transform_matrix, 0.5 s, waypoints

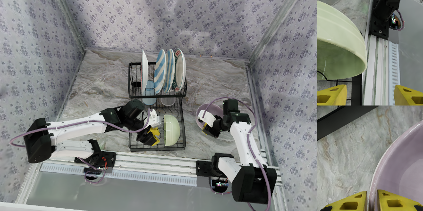R 178 -233 94, 20 43 -88, 92 -40 2, 7. L 84 0 157, -19 -81 -55, -90 -7 42, 41. Camera -195 -22 947, 49 3 -87, 9 -100 1
right matrix: 0.344 0.917 0.202 0.178 0.812 -0.399 0.425 -0.233 0.471 0.018 -0.882 0.094; gripper: 0.007
left matrix: 0.383 -0.904 -0.192 0.084 -0.577 -0.072 -0.813 0.000 0.721 0.422 -0.549 0.157; gripper: 0.041

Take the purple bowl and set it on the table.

right matrix: 0.350 0.913 0.209 0.179 0.810 -0.407 0.423 -0.234 0.471 0.021 -0.882 0.061; gripper: 0.000
left matrix: 0.389 -0.907 -0.164 0.080 -0.578 -0.101 -0.810 -0.055 0.718 0.410 -0.563 0.126
